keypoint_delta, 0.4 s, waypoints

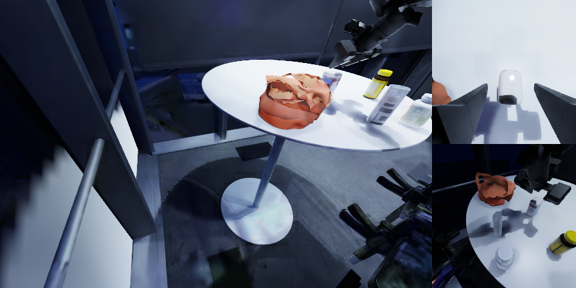R 459 157 676, -24 83 50, 90 0 44, 66. Camera 279, 3 63 77, 100 -4 0

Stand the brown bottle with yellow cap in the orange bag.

R500492501504503499496502497
